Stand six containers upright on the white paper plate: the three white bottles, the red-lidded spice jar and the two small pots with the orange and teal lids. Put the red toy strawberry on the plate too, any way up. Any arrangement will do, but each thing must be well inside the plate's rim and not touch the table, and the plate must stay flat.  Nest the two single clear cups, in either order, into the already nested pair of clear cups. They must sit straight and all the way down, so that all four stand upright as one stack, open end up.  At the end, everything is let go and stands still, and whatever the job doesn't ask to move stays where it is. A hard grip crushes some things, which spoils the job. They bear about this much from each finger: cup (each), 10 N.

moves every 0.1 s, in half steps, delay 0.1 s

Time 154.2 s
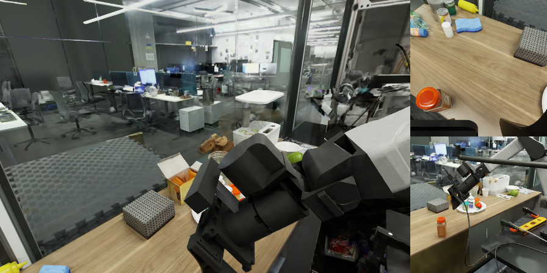C521 R501587308428568515520500598070

R459500427499486498500
R475504447499490498500
R479500454499492498500
R478496462500494500500
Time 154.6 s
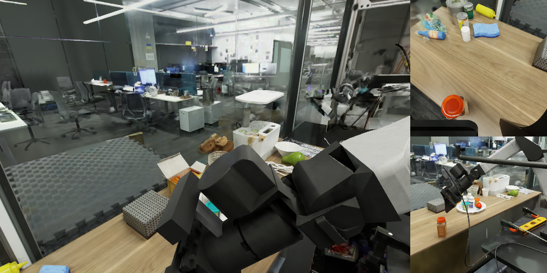C521 R495587297427568510513500599070

R474494462500494500500
R477494463500494500500
R483496466500494500500
R487496473
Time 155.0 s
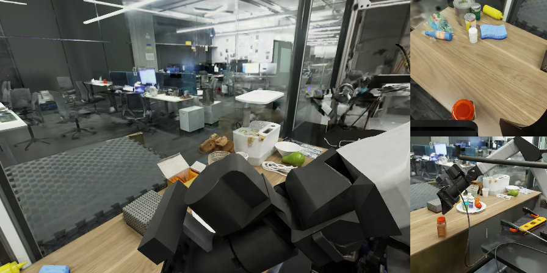C521 R491587292427568508510500599070

R487496477500496500500
R487496477
R486494476500494500500
R486494476
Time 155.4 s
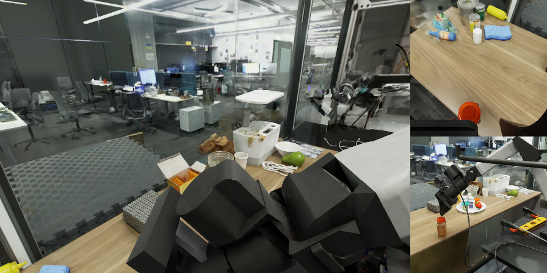C521 R490587290427568507509500600070

R487494477
R492494482
R495494487
R497496490
